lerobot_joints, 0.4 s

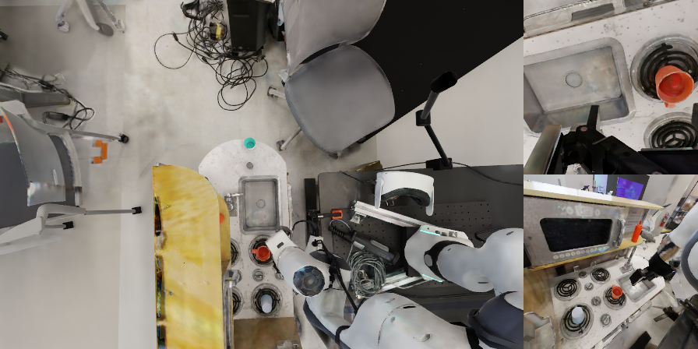R joints 10 29 -8 -139 17 177 -4, 514 -15 168, 15 -3 -99, 17 99 0, 87. Camera 565 -215 1078, 0 -6 -100, -100 0 0
{"j1.pos": 9.7, "j2.pos": 29.1, "j3.pos": -7.8, "j4.pos": -138.8, "j5.pos": 16.8, "j6.pos": 177.2, "j7.pos": -3.5, "grip.pos": 99}

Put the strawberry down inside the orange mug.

{"j1.pos": 11.3, "j2.pos": 28.5, "j3.pos": -9.3, "j4.pos": -138.6, "j5.pos": 17.0, "j6.pos": 175.3, "j7.pos": -3.1, "grip.pos": 100}
